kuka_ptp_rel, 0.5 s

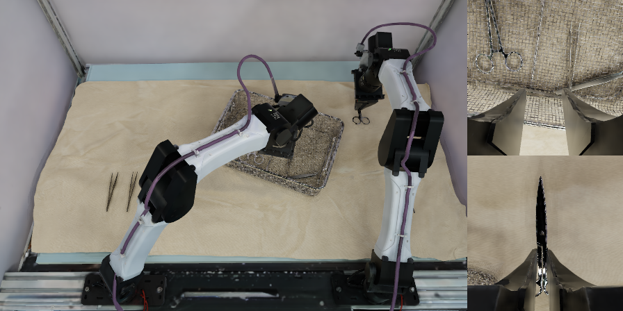R joints -4 140 130 -58 -1 -4, 531 -345 60, 37 -1 -93, 0 -100 1, 9. L joints -52 129 116 -53 -20 -35, 343 -78 98, 51 -11 -85, -21 -98 0, 36. Camera -174 27 934, 52 1 -86, 0 -100 -1

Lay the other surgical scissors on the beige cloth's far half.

R: PTP_REL {A1 -0.08, A2 1.88, A3 -0.48, A4 0.99, A5 -0.24, A6 -0.11}
R: GRIP(0.0)
L: PTP_REL {A1 -2.11, A2 12.51, A3 21.61, A4 -8.25, A5 -1.22, A6 -0.42}
L: GRIP(42.0)
